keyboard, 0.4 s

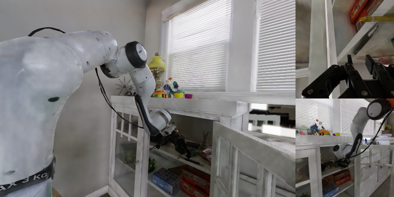R 271 326 734, 70 67 -24, 42 -11 90, 32. Camera 373, 0 0 100, 100 -6 0

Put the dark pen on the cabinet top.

> d8 f9 s3 x1
